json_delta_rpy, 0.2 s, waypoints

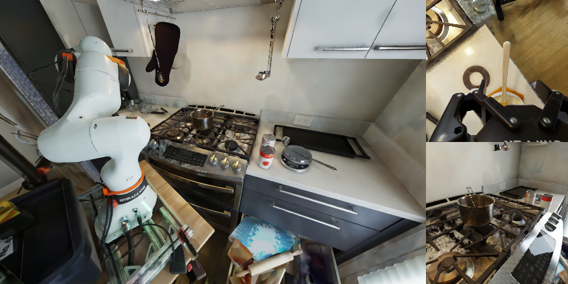R 192 684 227, -5 -24 -97, -96 29 -2, 89. Camera -13 -456 570, 58 56 -59, 68 -73 -2

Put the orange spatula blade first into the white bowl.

{"arm": {"position": {"x": 1.3, "y": -3.9, "z": -5.7}, "rotation": {"roll": -1.1, "pitch": 0.6, "yaw": 0.4}}}
